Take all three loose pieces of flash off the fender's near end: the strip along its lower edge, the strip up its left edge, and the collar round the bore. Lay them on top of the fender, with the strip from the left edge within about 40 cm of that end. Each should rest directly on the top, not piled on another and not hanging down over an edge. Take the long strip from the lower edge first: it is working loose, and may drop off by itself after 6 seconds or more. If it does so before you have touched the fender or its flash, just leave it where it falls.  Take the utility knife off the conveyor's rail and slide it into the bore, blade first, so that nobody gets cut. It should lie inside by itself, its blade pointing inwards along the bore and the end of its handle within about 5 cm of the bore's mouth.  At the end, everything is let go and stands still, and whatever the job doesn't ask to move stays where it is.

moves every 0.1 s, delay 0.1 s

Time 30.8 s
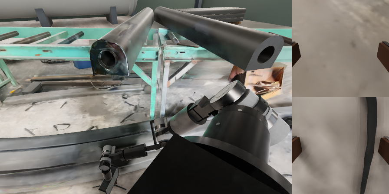C536 R448752340500600500531500595064e525648357 L314711235441567545562502579074e421665143 E448537

R500499500500501500460
R500498500500500500462
R500499500500500500476
R500499500500500500494
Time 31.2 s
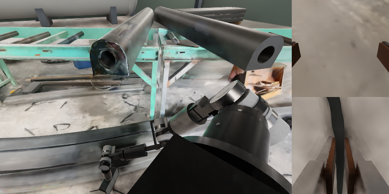C536 R448752340500600500531500595007e525648357 L314711235441567545562502579074e421665143 E448537

R500499500500500500494
R500500501500500500494
R500494500
R500488499
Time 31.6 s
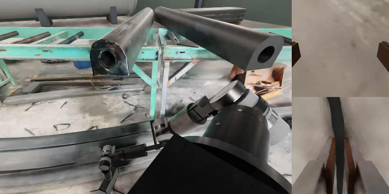C536 R448751340500600500531500595007e526648358 L314711235441567545562502579074e421665143 E448537

R500487499
R500487499
R500487499
R500487499
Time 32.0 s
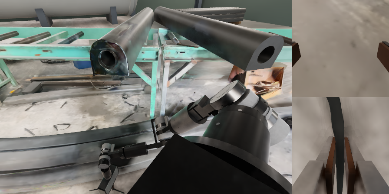C536 R448746340500600500531500595007e527648360 L314711235441567545562502579074e421665143 E448537

R500487499
R500487499
R500492500
R500498500
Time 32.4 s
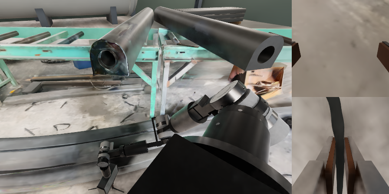C536 R448741339500600500531500595007e527647361 L314711235441567545562502579074e421665143 E448537

hold
hold
R496496501500499501494e499498503
R484483502501495505494e495491511
R471467503501488509494e490482523
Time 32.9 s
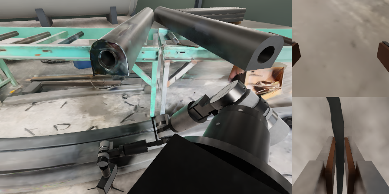C536 R446739339498600500529500596007e527645364 L314711235441567545562502579074e421665143 E448537

R464453503502482511494e486472533
R464442501503478513494e483462541
R472435497503474513494e484452547
R488434494504471511494e485443550
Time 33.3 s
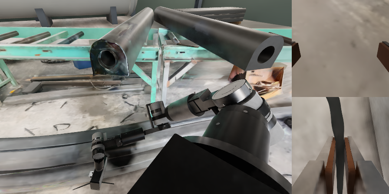C536 R432717338481598500501501600007e521632378 L314711235441567545562502579074e421665143 E448537

R507438494504470507494e488433550
R527445497505470503494e492425548
R547453503505471499494e499420544
R565461510505473495494e506417539
